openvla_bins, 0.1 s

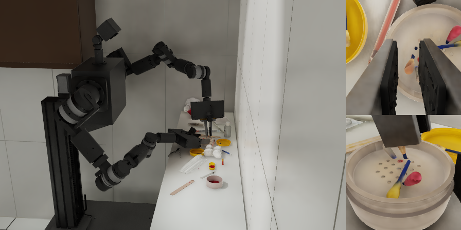R 145 117 1938, 80 6 60, 56 28 -78, 66. L 175 90 1947, 5 100 3, -99 6 -14, 11. Camera 800, 0 -94 -34

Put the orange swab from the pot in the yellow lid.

128 128 128 128 128 128 173 127 128 127 128 128 128 30
